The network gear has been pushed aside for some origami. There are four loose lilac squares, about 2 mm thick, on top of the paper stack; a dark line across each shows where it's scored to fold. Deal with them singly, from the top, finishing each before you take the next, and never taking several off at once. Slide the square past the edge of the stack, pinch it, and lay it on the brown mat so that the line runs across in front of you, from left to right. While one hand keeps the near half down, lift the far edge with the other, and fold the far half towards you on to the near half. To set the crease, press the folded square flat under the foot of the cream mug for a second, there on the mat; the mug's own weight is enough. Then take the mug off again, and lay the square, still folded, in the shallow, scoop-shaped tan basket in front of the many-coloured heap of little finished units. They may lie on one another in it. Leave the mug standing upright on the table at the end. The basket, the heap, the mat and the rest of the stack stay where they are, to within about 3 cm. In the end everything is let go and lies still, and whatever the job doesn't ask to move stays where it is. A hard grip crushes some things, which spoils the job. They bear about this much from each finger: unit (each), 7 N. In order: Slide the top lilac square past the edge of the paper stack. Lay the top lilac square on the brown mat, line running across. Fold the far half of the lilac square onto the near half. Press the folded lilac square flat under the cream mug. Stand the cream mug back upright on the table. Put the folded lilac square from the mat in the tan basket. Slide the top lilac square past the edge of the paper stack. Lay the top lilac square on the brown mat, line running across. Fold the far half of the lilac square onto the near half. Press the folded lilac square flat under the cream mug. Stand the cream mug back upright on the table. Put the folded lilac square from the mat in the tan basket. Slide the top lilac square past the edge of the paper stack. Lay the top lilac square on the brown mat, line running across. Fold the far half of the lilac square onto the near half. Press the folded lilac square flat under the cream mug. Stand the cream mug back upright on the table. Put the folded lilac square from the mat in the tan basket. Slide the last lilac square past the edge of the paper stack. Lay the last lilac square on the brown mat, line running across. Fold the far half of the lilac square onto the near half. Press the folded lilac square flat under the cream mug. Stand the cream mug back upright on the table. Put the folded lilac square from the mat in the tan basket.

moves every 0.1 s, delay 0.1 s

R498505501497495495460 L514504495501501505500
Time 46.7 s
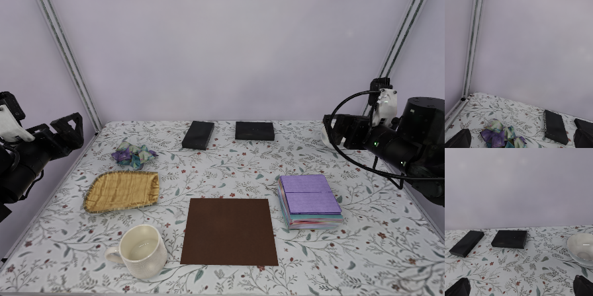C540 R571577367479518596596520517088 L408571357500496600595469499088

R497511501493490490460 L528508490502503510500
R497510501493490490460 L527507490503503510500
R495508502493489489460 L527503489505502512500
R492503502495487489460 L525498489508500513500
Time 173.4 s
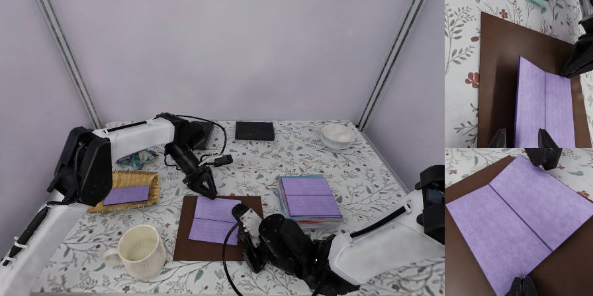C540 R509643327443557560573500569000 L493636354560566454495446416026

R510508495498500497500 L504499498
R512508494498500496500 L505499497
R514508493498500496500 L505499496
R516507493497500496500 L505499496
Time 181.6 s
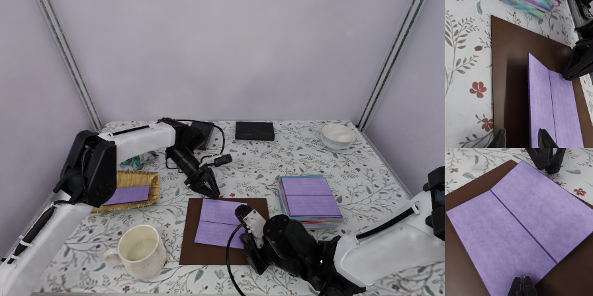C540 R511642326443557560572500569000 L495638355566557451490442419026

R500503500 L497506487492500501500
R500503498 L498503487493500500500
R501503498 L498500487493500500500
R501503498 L498499487494500501500
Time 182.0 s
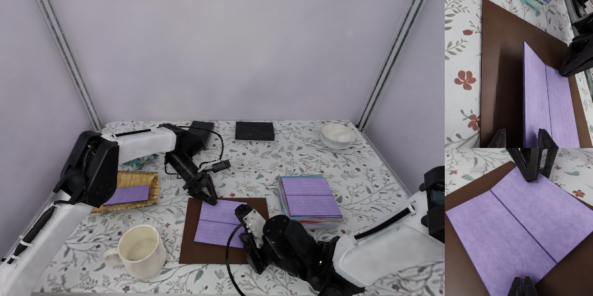C540 R511642327443556560573500569000 L494640351566553447491436424026

R501503499 L497499489496500502500
R501503498 L497492489499501503500
R501503498 L496485489501501504500
R501503498 L496479485504503506500
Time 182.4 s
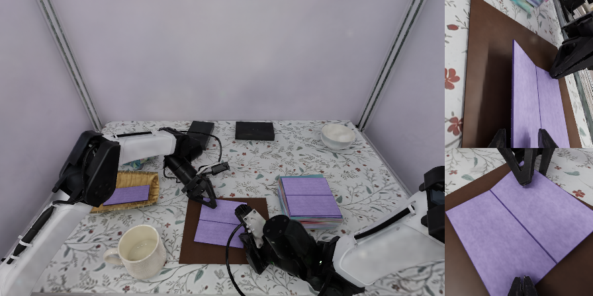C540 R511642327443556560573500569000 L493640348568548444490431428026

R501503498 L496472481506504507500
R501503499 L497467478509505507500
R501503498 L496464476510506507500
R501503498 L494470474511506507505
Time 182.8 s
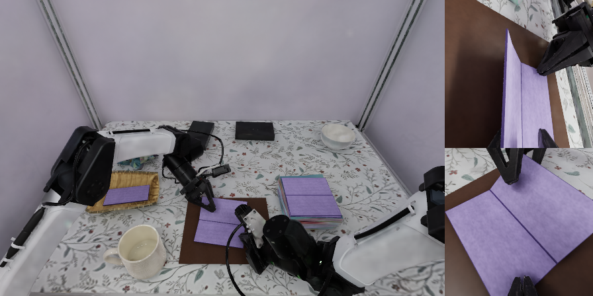C540 R510642327443556560573500569000 L493636343564552443490432428026

R501503498 L493478473512505508505
R501503499 L491489471512505508500
R501502499 L493495473514505508500
R498488500501499503500 L496497485515504506500
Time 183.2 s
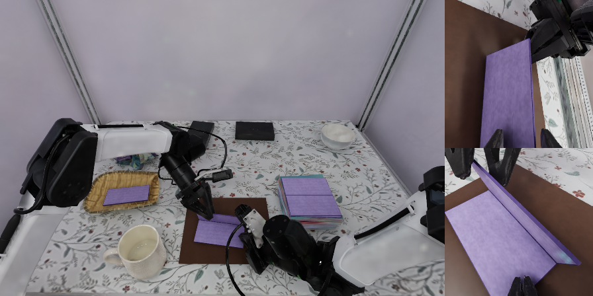C540 R510642327443556560573500569000 L491631333557559442489436424030

R495473502504499507500 L498497495514503506500
R493465503505499509500 L499496503513502504500
R486457495506496510500 L498496504513501503500
R476450488508494513500 L498496501514500502500
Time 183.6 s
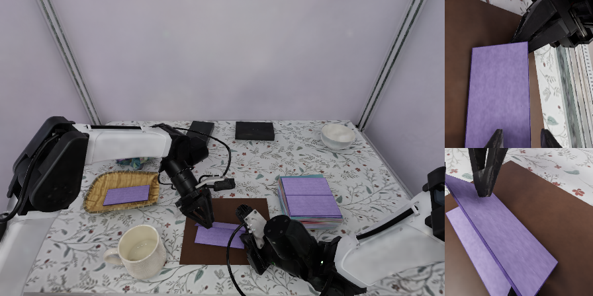C540 R511642326443557560572500569000 L491632329552566445489442420030

R488442490506491508500 L498496497515500501500
R502438492503488503500 L499496495517500499500
R510443499503490501500 L501495499515500499500
R518446502501490497500 L502501500517501501500
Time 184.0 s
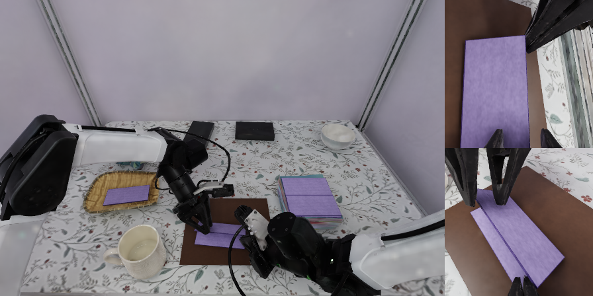C540 R512634322439558554567500575000 L489634325550571450488448415030

R522456501499488492500 L503505501518502504500
R517461501499489493500 L501506500516501505500
R518454506499487493500 L500508499519502507500
R520455508499485491500 L500509501522502507500
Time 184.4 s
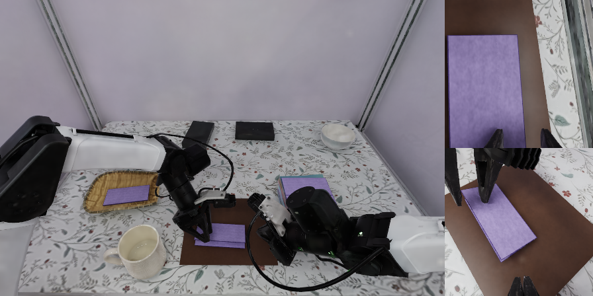C540 R521628322443568547561497579000 L490637322546577455487456411030

R525458517497483488500 L499508503526502509500
R528459522498482487500 L501505506528502509500
R525466526497481486500 L498485511525499508500
R523477528496480485500 L493471513522496507500
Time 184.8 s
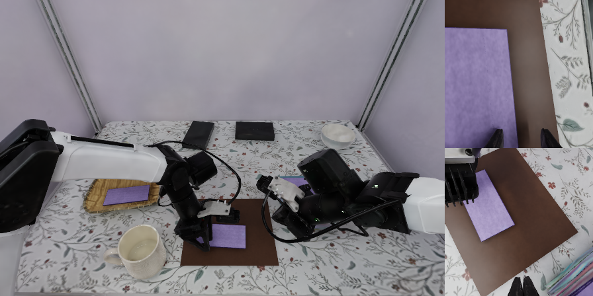C540 R531621329451579536552494585000 L490641319537587467485471406030

R515485521497483489500 L492468514516495505500
R513486520499484491500 L482462513515494505500
R512482521500484492500 L474461510513494506500
R511478530501485493500 L467460508513494507500
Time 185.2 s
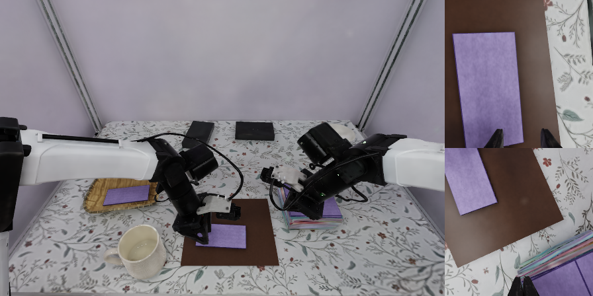C540 R539622335462590521539495592000 L488633322535592480487483402030

R514478536502486493500 L459462507513494507500
R516481534501487492500 L453468505513493508500
R516481533501486491500 L448473506513493509500
R517481534502487490500 L445481509513493509500
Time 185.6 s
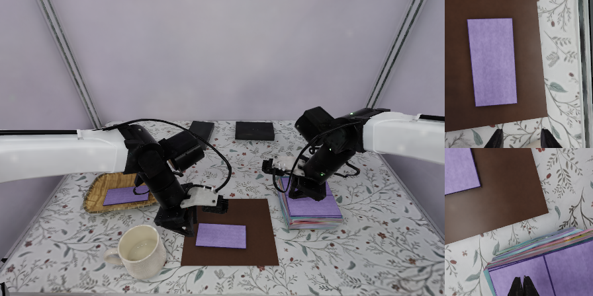C540 R544621344470595511529498596000 L479623320532594489490492401030

R520482535502487489500 L444486511514493509500
R522483534502488489500 L443491510514494509500
R523483533501488488500 L444494510514495509500
R521484530501489489500 L449494510513495508500
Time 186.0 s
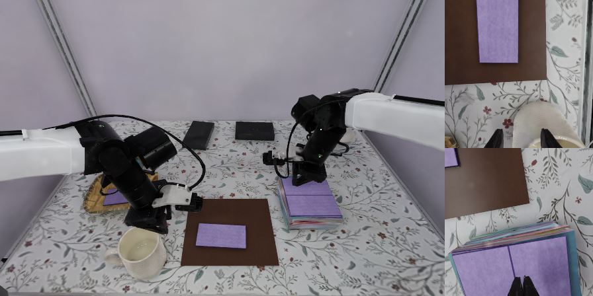C540 R549620353480598504518499598000 L465619320527596499496500400030

R519484526502490490500 L455495510512496507500
R517484522502492492500 L462496510511497507500
R514484518503493493500 L468497509510497506500
R513483518504494495500 L477497508508498505500
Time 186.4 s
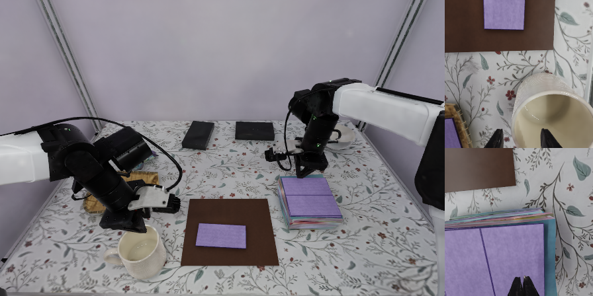C540 R554621360490600499509502600000 L454618320524597507499507400030

R511484517504495495500 L484497508506498505500
R510484518505496496500 L489497508505499504500
R509484518505497497500 L491497508505498504500
R509485517505497497500 L491497507505498504500
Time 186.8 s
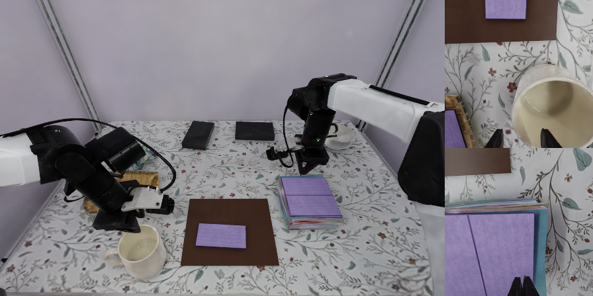C540 R556621363496600496504504600000 L451618320522597509499509400030

R509484517505497497500 L491497507505498504500
R508484517505497497500 L492497506504498503500
R506485514506498498500 L494497504503499502500
R505485511506498499500 L497497503
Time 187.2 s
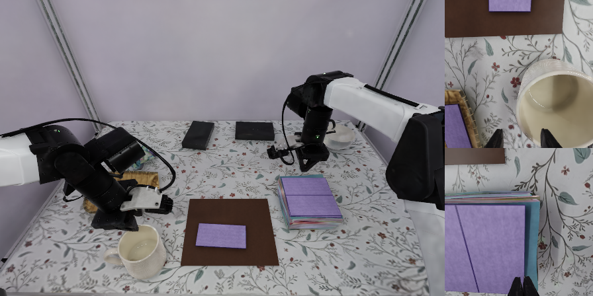C540 R558621365500600495502505600000 L449618322519597512500512401030

R504485509506499500500 L499498501
R503484510507499501500
R502485511507500502500
R501485512508500502500 L502499500
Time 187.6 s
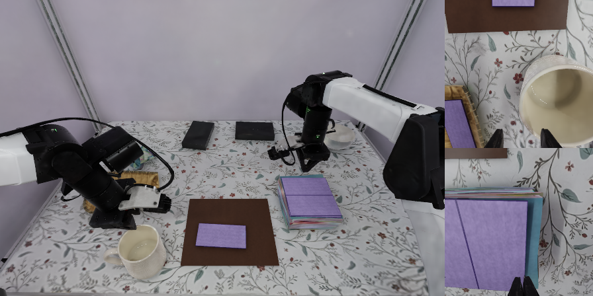C540 R559621365501600493501507600000 L448617322518598513500513401030

R501485511507500502500 L502499500
R499487509507500501500 L502499500
R498489507506500501500
R498492504504500501500
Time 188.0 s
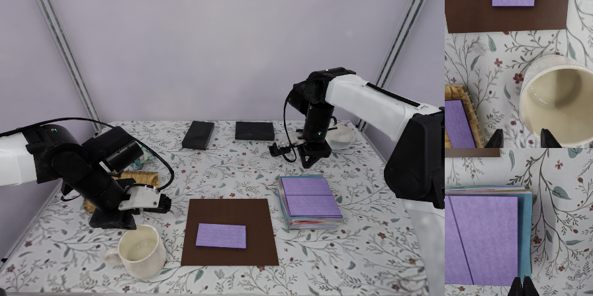C540 R559619367501600497501503600000 L448617322518598513500513401030

R498492502503500501500
R499492500
R499493500
R499494500
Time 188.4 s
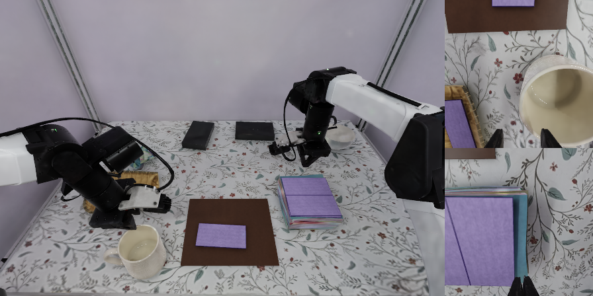C540 R559618368500600499501501600000 L448617322518598513500513401030

R499498499
hold
R500503499
R500503499
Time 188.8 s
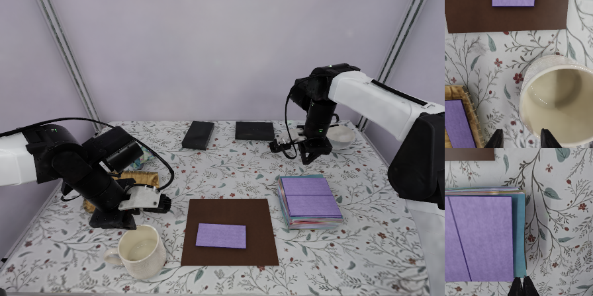C540 R559616368499600501501499600000 L448617322518597513500513401030

R500503499
R500503499
R500503499
R500503499
R500503499
R500503499
R501502499 L506512501
R501503499 L510521501
R501502499 L511524502
R500502499 L508531501
R500502499 L505532500
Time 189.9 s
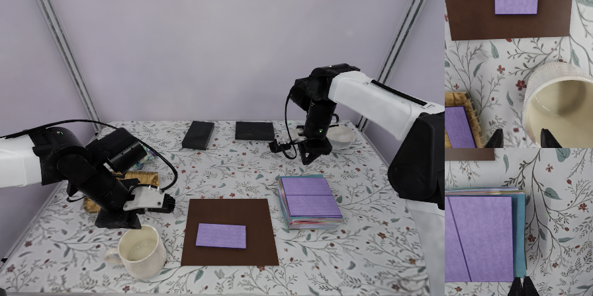C540 R559616368499600501501499600000 L451619323520597514499514401030

L504530501
L504527501
L503524501
L501520499
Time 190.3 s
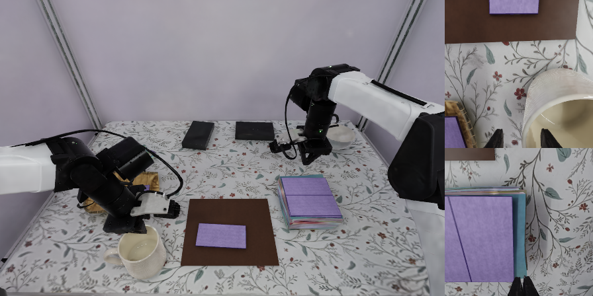C540 R559617368500600500501500600000 L452625324520597514499514401030

L500519498
L500520498
L499522498498498502500
L499523498498498502500
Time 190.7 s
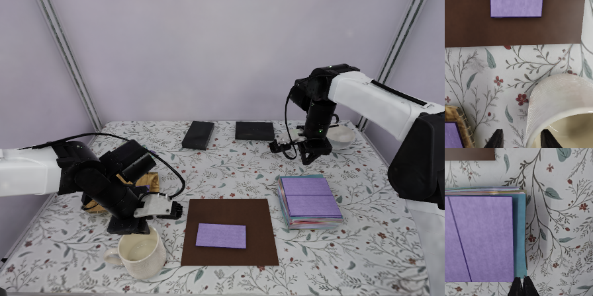C540 R559617368500600500501500600000 L453627324521597514499515401030

L498520497498498502500
L498516497498498502500
L497514497498498502500
L497514496498499502500
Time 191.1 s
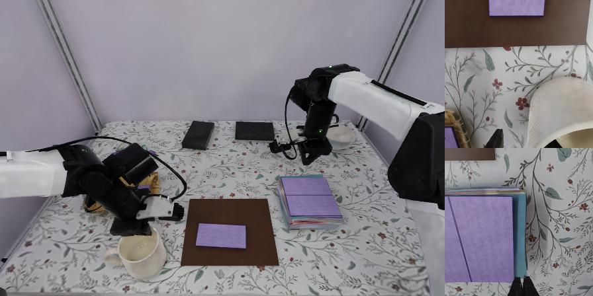C540 R559617368500600500501500600000 L454629325521597514499515401030

L496514496498499502500
L496513496498499502500
L497511496498499502500
L499507498
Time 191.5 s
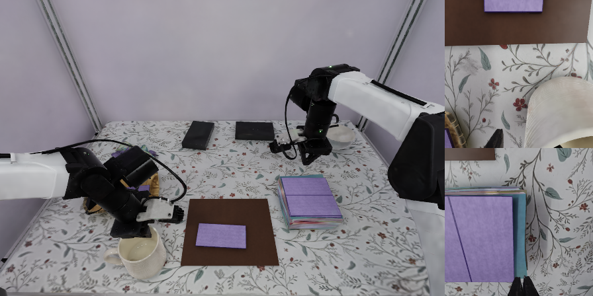C540 R559617368500600500501500600000 L453631324520597513500514401030

L500503499
hold
hold
hold
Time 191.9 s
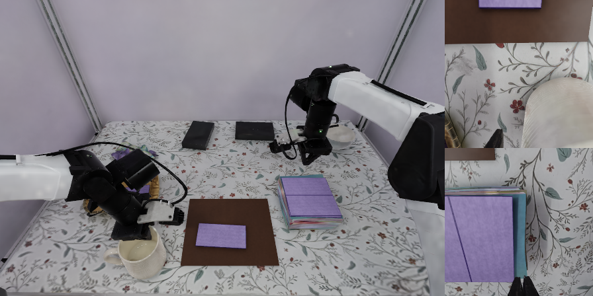C540 R559617368500600500501500600000 L453632324519597513500513401030

hold
R502510502500501500490 L499499500500500501469
R504518503 L499499500500500501469
R505524505 L500490500500500501484
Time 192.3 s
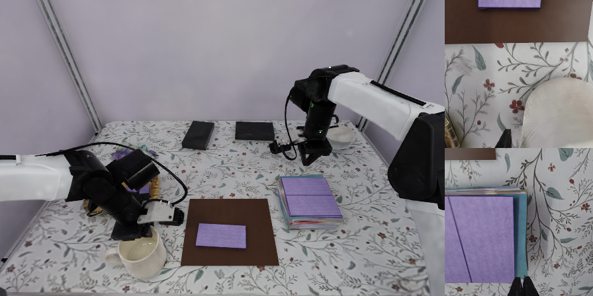C540 R559618367500600499501501600000 L453632324519597512500513401013

R505521509503501502500 L501481501500500500490
R504515511504502502500 L505466502500500500490
R503512510505501502500 L510452504501500499490
R501504510505501502500 L512456506502499498490
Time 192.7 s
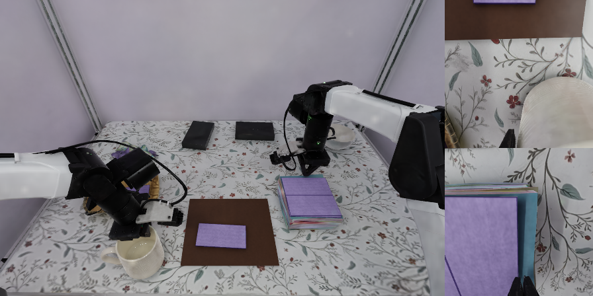C540 R561627367501600496502504600000 L453630323517598511499511401011

R499501507505500502500 L522468508502499498490
R499497507505500502500 L528482508501499499490
R500498506504500502500 L538487510
R500498506504500502500 L546487515502499497490
